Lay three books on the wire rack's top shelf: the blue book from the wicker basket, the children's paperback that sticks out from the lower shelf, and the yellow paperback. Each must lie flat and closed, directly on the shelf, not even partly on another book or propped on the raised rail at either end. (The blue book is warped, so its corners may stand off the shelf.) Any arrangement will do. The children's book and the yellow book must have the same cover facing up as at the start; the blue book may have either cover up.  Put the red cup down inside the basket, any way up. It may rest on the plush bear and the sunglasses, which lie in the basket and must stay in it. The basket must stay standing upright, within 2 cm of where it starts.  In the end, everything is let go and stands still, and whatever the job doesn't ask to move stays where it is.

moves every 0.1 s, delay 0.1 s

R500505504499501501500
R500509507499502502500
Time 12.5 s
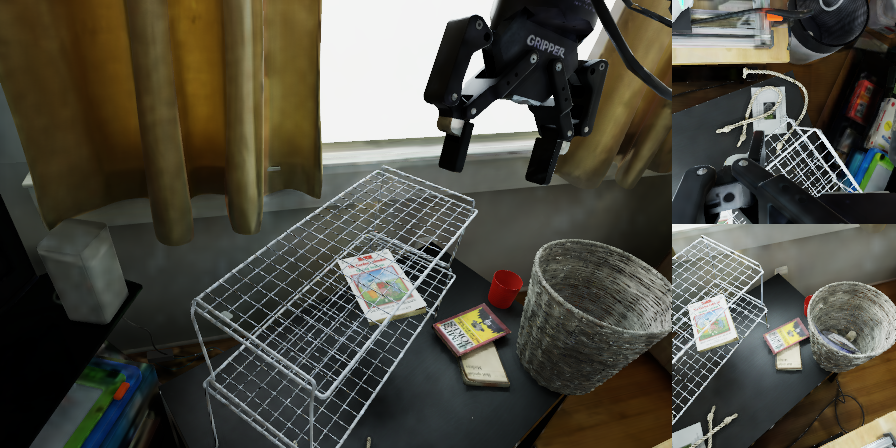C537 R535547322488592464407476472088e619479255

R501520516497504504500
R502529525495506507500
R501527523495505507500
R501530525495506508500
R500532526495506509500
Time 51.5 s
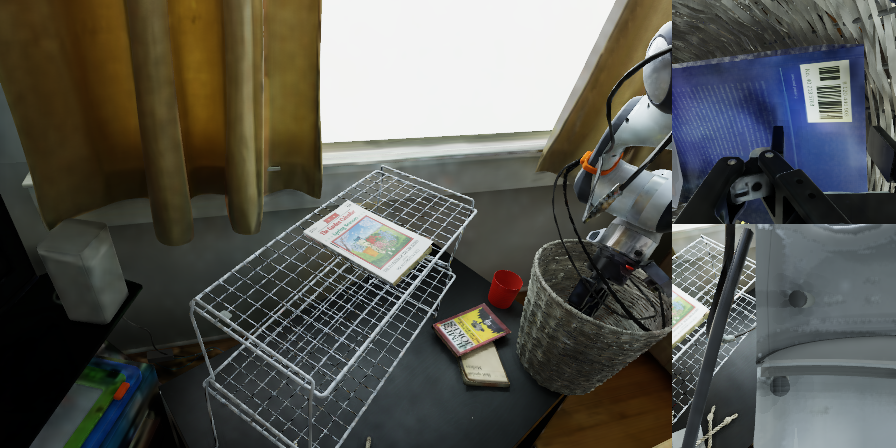C537 R632670393455580459429441461063e612524360

R497510496499499503500
R498510496499499503500
R498509496500499501500
R498509496501499500500
R499508496502499497500
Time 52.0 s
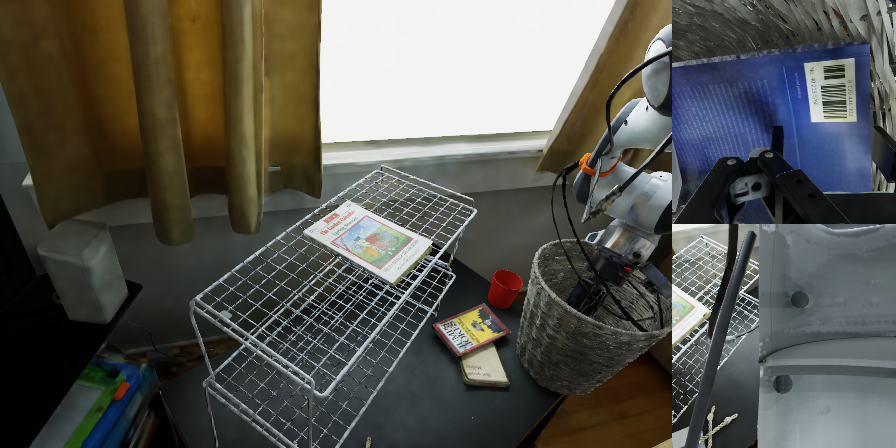C537 R631671393455579459430440461063e612525361

R500507496504500493500
R501506496506500489500
R502504495507501486500
R503503495507501484500
R504502494507502483500
R506501494507503483500
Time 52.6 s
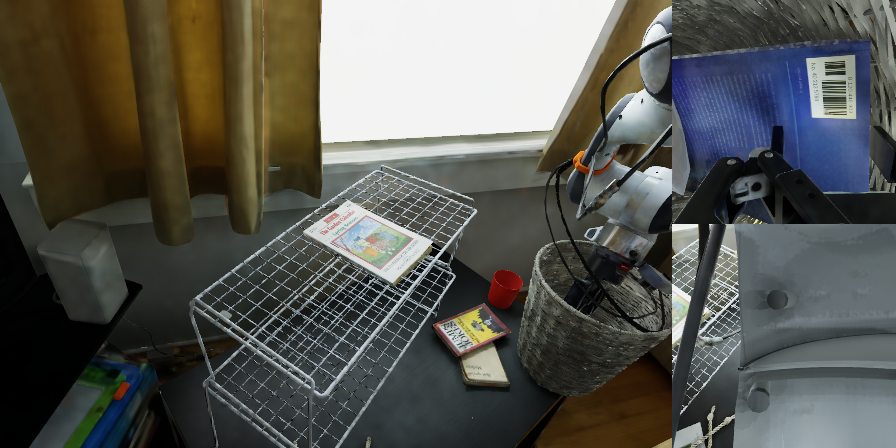C537 R632671394463586465424451458064e608520359

R507501494507504483500
R509500494507504483500
R511500494507504483500
R512499495507504484500
R512499496507504484500
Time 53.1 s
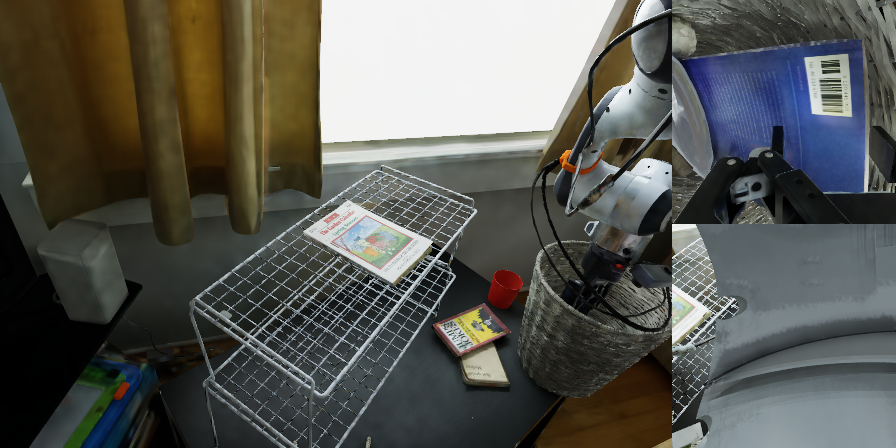C537 R632669395476593473416466458064e601515356

R513499496507504484500
R515499497507505484500
R515500497506504485500
R515501496506504486500
R514502495504503488500
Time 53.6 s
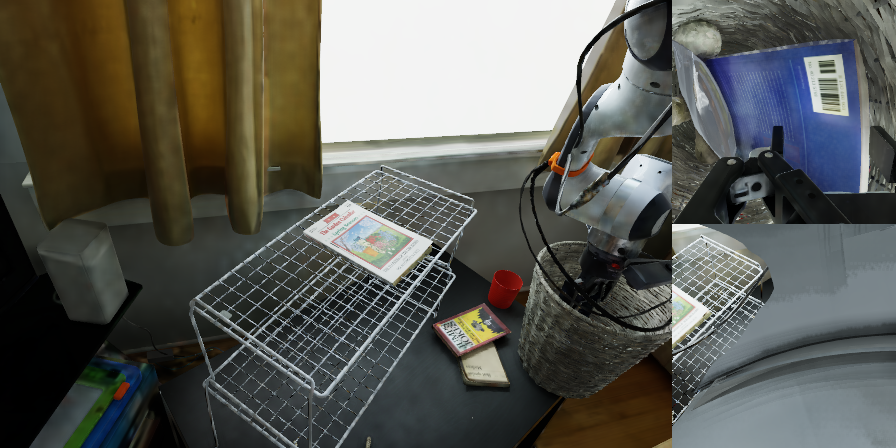C537 R634668396490598483410483460064e595511353

R512503494503503490500
R511503492501501493500
R510502492500500495500
R509502491499500496500
R509502491499500496500
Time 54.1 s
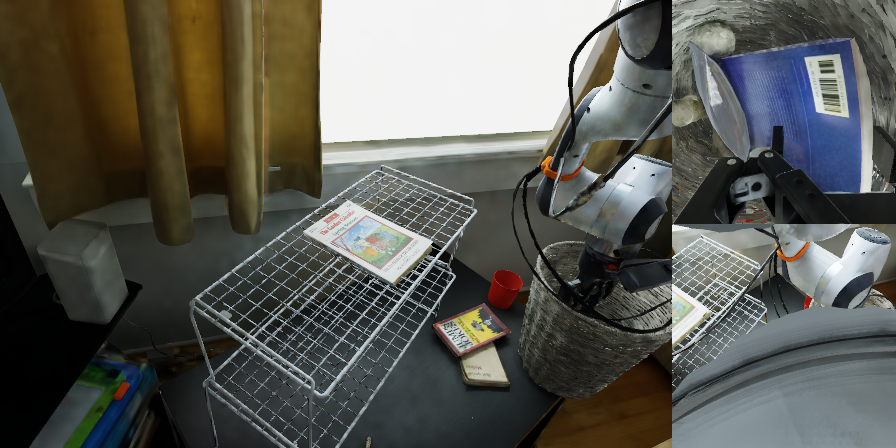C537 R636668397496599487408491462063e593510352

R508502492499500497500
R507503493
R505503495
R503502497
hold
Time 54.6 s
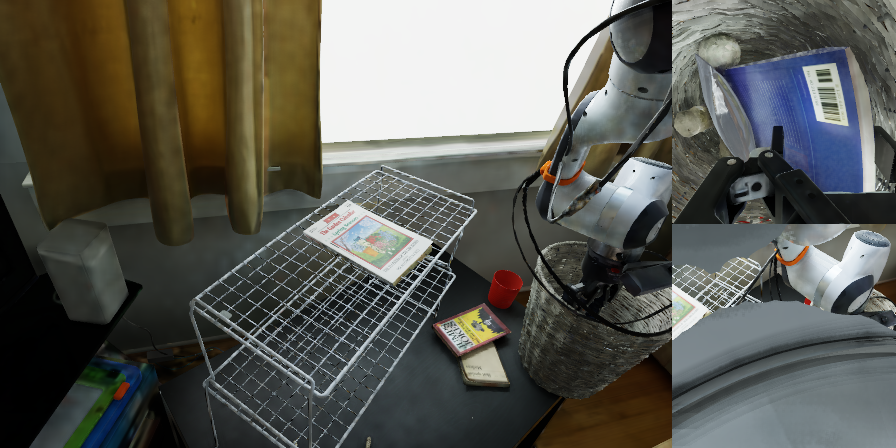C537 R637668395499599486407494463063e591511352

hold
R499499502
R498499502
R499499502501498500500
R499499503
R499499504502495498495
R499499505502493497495
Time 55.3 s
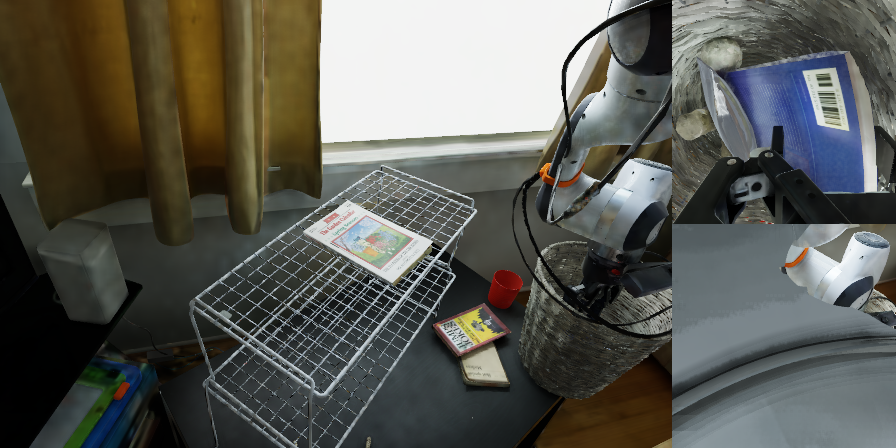C537 R638668394500599486407494463063e590511352

R500498506503490495491
R500498506503489495494
R501498506503489494490
R502498506503489494494
R502499506503489495490
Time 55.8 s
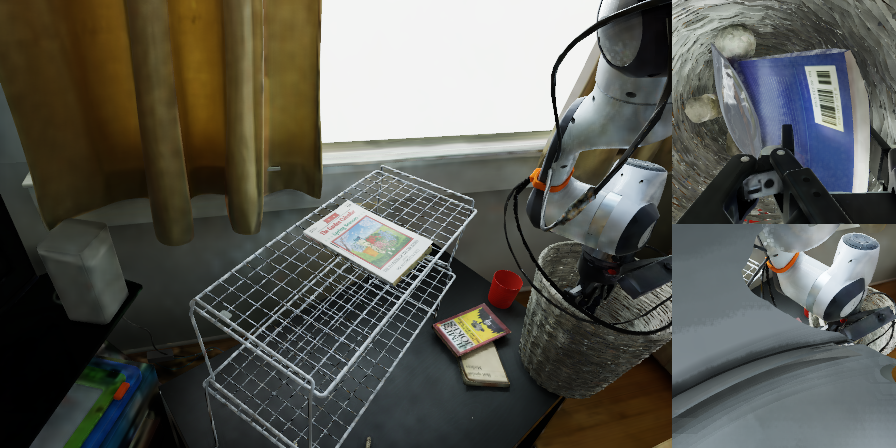C537 R638668396507599490411502454049e588512352

R502499505503489495494
R501499505503490496485
R500499505503491496489
R498498504502493497474
R496497503502494498482
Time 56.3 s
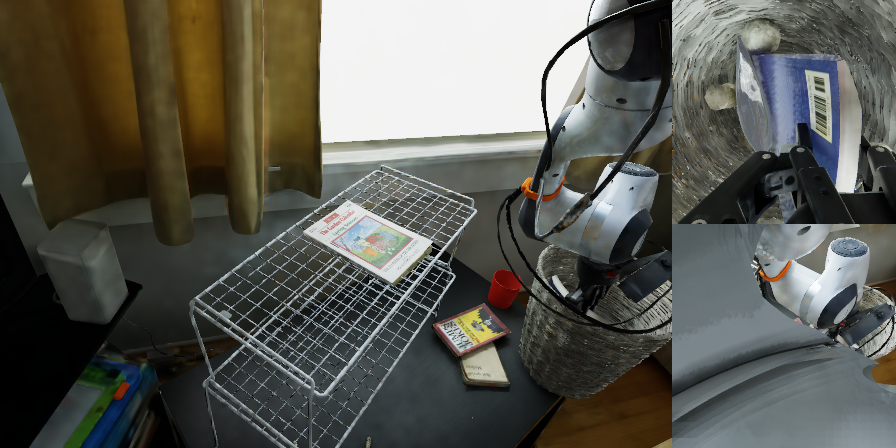C537 R640668397515599495416510446030e586512352

R495496503501496499473
R492497500500497500475
R491496499500497501475
R491495499500497501476
R492492499500498501476
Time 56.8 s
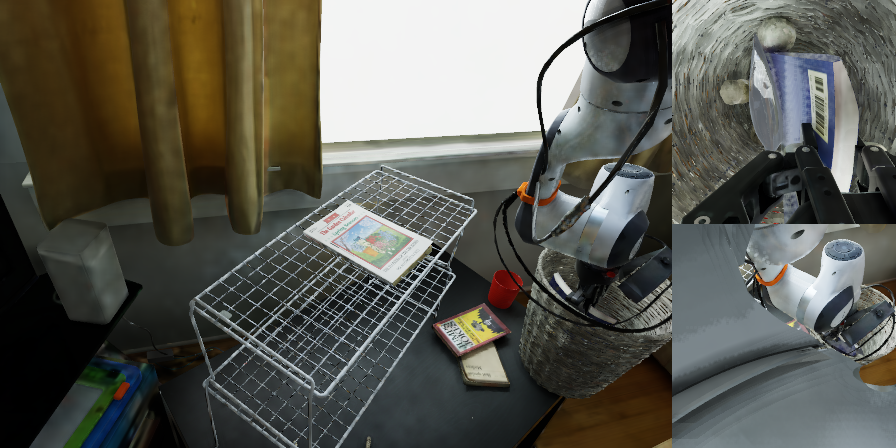C537 R642667399521598499419516444023e584513351

R492490499499498501490
R492485498499498500490
R492482498499499499490
R491479497499499500480
R490477496499500500482
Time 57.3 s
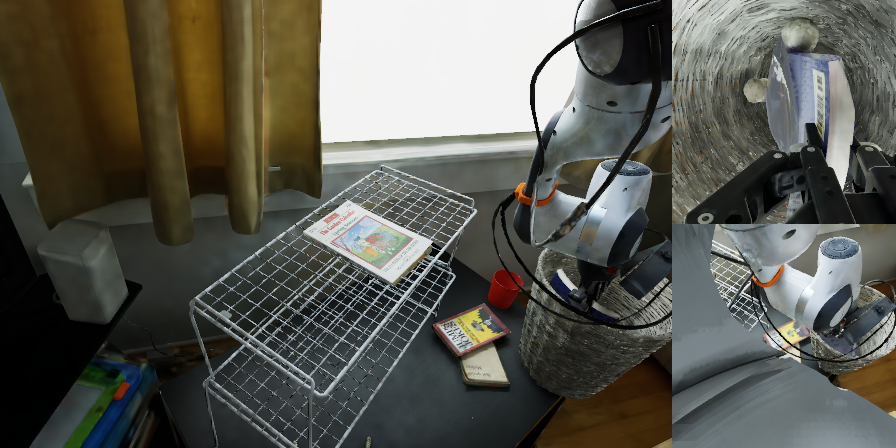C537 R643664400525597500421520442018e581512350

R490472497499500501483
R490467498499501502483
R489462498497500503490
R488458498496500505490
R486454498495499506490
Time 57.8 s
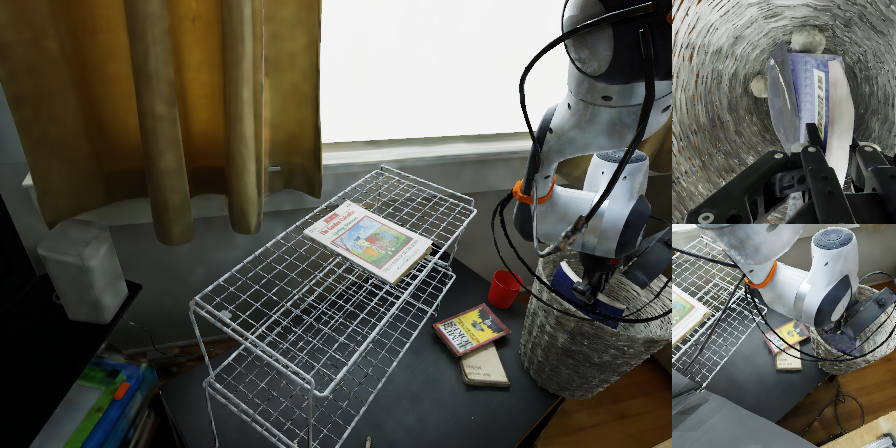C537 R643657400529596500423523440017e576509346

R485452498495499507490
R484449499494498508490
R484448500494497509490
R485446503494497509490
R487444505494496509490
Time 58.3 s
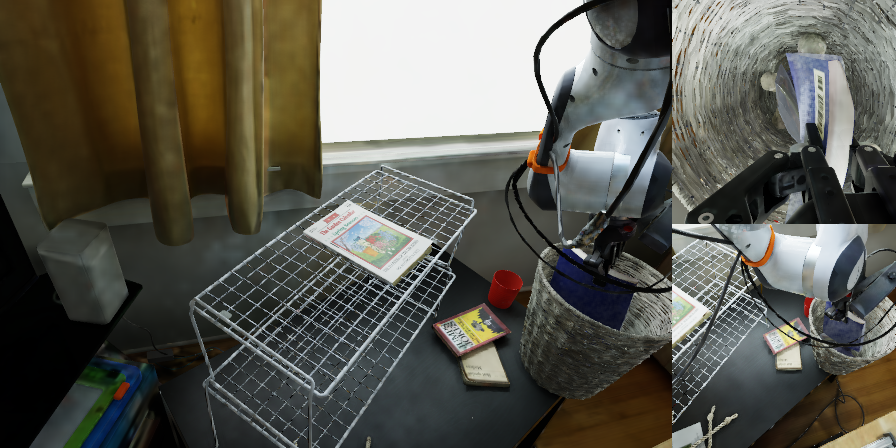C537 R643642402528596495426518435017e574501338

R490440510493495510490
R492436515493495511490
R497430521493495511490
R501425525492494511490
R503426526492493511490
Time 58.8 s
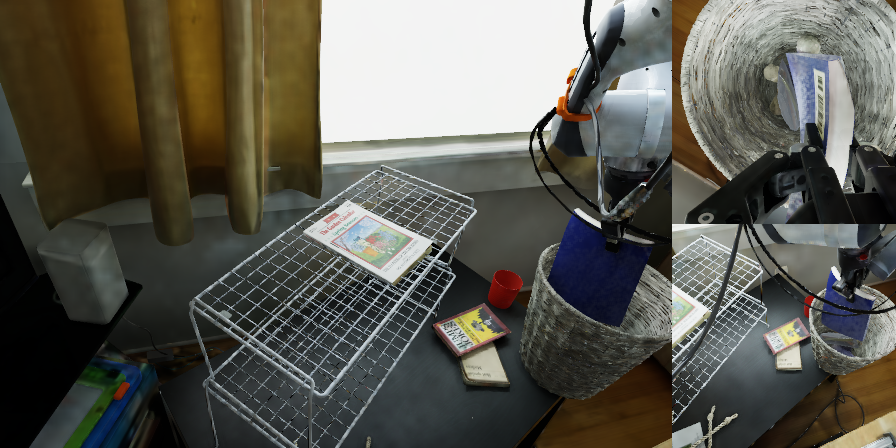C537 R642623407521597490429508430017e579491330

R505429525493493510490
R506443519494494509490
R506455512495495507490
R504469505495497505490
R501479501496497503490
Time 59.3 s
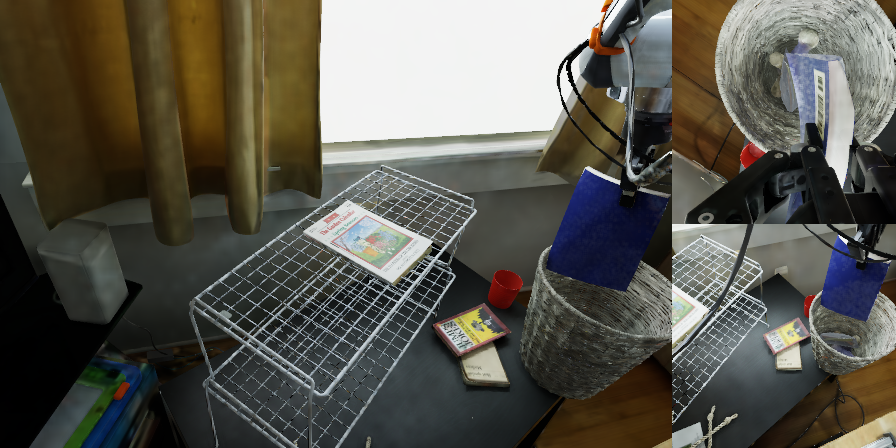C537 R644605415514598486433499426017e586487328

R499484499497498502490
R498486499497498502490
R498487499497498502490
R498487499497498502490
R498488499498499503490
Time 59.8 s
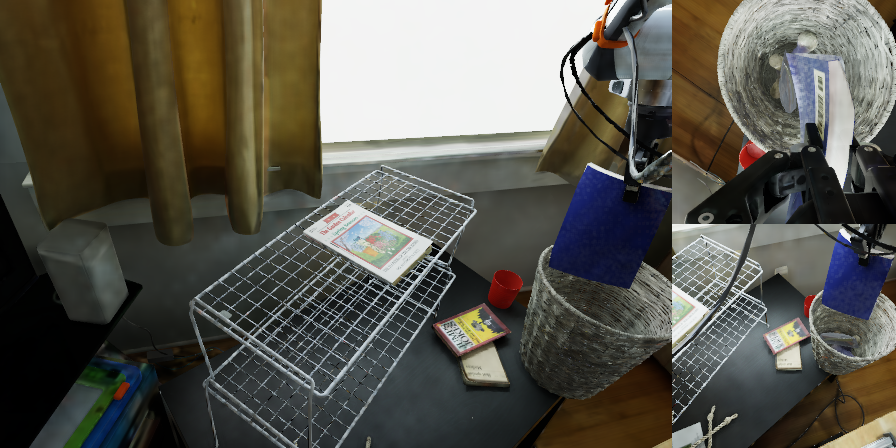C537 R645603415514598484434497425017e587487328

R498490499
R499494499
R498497499
R498501499
R498503499
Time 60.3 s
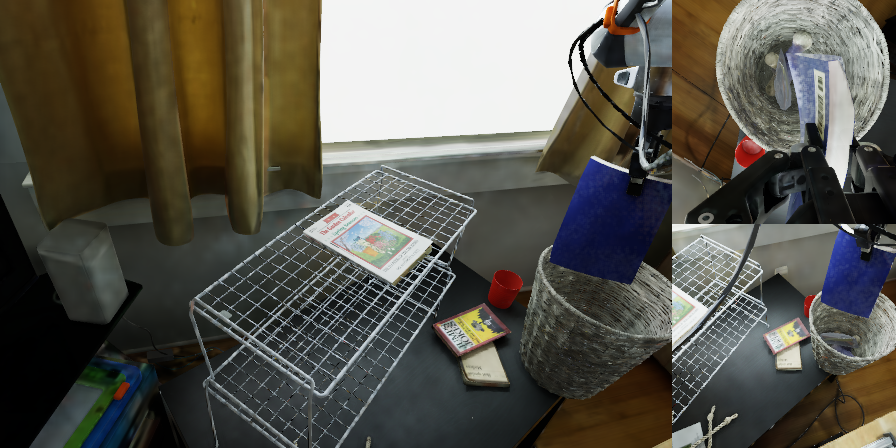C537 R645600415511598483435494424017e590486327

R499504499
R500503499
R502503499
R502503498
R502503498
R502502499
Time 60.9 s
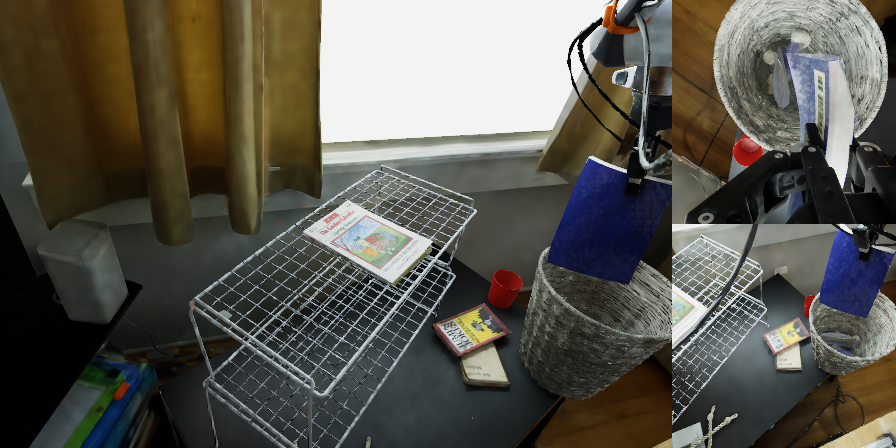C537 R644600415511598483435494424017e590486327

R502502500
R502501501
R502500501
R502500501
R501500501
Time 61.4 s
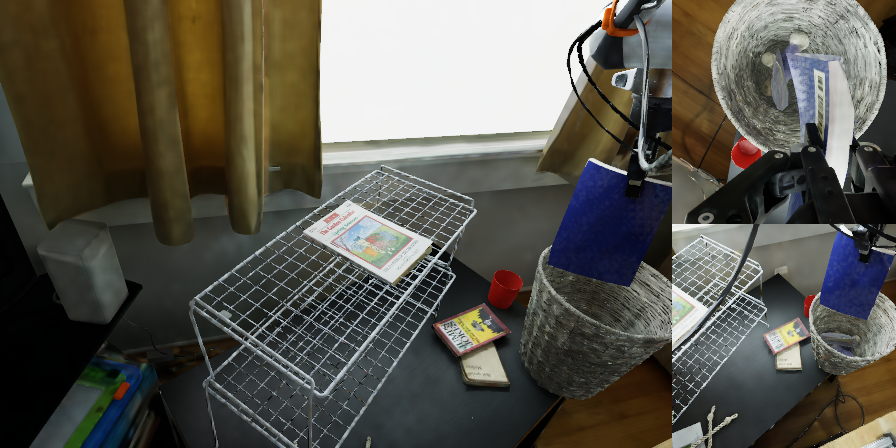C537 R644600414511598482435494424017e590486327

R501499502
R501499502
R497495500500501501490
R493491499500502502490
R480478494499505507490
R467466490497508512490
R452451485496512518490
R442441482496515522490
R436437479496517524490
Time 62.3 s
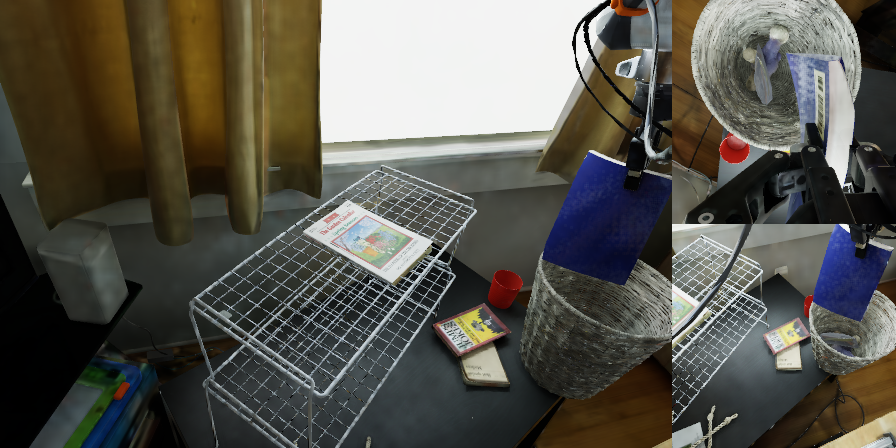C537 R638594412503598478430486430017e592483324

R449452483497513519490
R448453482497513520490
R445453479495515520490
R438449476494517522490
R437446475493519522490
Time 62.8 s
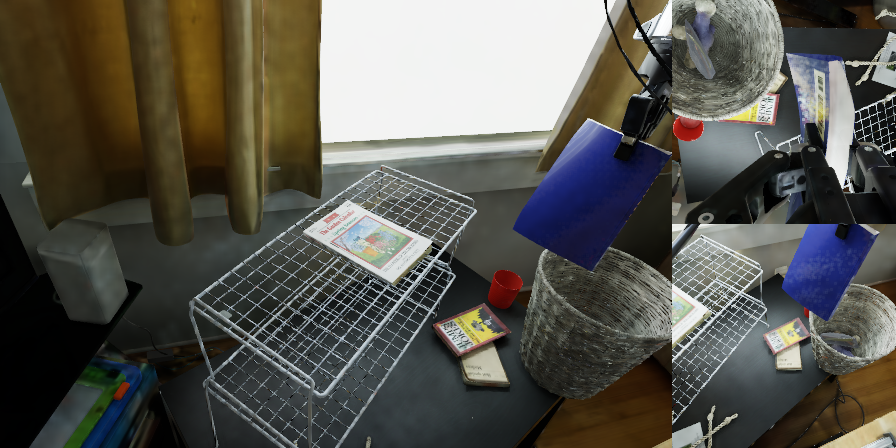C537 R622577406479595475423468444017e602478313

R438445474492520522490
R443447471491521522490
R447450469491521522490
R451454467490522521490
R454455465490522521490
